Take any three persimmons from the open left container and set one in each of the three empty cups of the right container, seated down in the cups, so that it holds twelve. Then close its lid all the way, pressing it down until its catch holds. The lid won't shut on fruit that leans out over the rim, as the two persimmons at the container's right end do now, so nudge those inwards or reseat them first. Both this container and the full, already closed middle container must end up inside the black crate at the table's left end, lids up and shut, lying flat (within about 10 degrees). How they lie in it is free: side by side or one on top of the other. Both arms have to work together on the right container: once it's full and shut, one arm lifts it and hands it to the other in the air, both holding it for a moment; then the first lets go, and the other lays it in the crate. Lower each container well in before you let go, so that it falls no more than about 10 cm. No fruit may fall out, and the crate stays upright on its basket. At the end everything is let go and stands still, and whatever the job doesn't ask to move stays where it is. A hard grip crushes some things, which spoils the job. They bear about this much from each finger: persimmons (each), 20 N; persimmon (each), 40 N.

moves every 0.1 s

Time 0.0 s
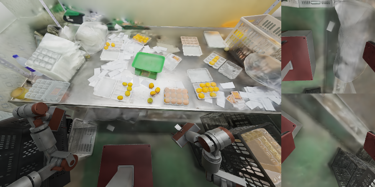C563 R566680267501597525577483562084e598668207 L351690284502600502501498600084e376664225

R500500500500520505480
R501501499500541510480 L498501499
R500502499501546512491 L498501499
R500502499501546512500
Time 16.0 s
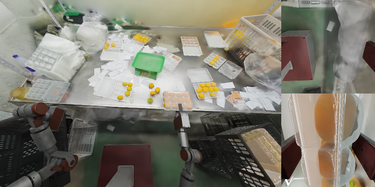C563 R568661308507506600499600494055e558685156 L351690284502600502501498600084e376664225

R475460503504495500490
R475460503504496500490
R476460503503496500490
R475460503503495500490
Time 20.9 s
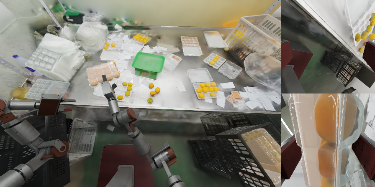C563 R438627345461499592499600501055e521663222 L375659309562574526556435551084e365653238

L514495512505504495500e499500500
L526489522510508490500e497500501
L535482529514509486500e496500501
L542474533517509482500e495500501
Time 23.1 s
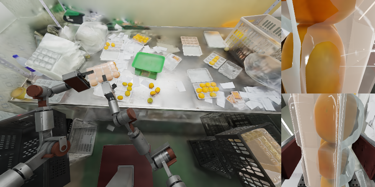C563 R438627345461499592499600501055e521663222 L422626350591499542499400499084e370648242

hold
hold
L500500500500500500460
L500500500500500500460
L500500500500500500460
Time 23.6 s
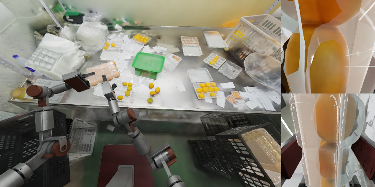C563 R438627345461499592499600501054e521663222 L422627350591499542499400499054e370648242

R500500500500500499460 L500500500500500501460
R500500500500500499460 L500500500500500501460
R500500500500500500460 L500500500500500500460
hold
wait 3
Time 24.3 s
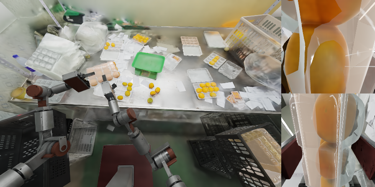C563 R438627345461499592499600501054e521663223 L422627350591499542500400500054e370648242

R500500500500500500531
R500500500500500500531
R500500500500500500522
hold
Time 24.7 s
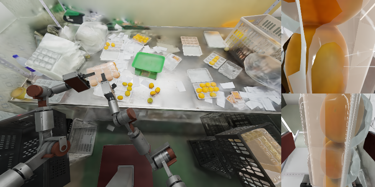C563 R438626345461499592499600501084e521664222 L422627350591500542500400500054e370648242

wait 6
R502500495e500504495
R509501480e505512486
R516502464e512521475
R519504455e515524470
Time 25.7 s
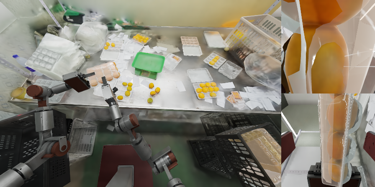C563 R443625334461497592499600502084e523668216 L422627350591500542500400500054e370648242

R518504456e515522471
R512503469e510514479
R505502487e504506491
R501501498
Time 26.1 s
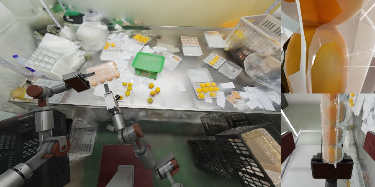C563 R447626324461498592499600502084e527674209 L422627350591500542500400500054e369648242

hold
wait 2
L492503498499501500490e494501500
L469511491498504501490e474502502
L438519482497507503490e448501502
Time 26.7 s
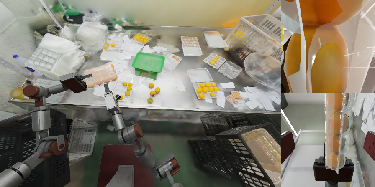C563 R447626324461498592499600502084e527674209 L414631347593502537502400502054e361648242

L409519472497509503490e426497500
L389510461497510503490e413491496
L380498451498510502490e409484490
L382486444500510501490e413478484
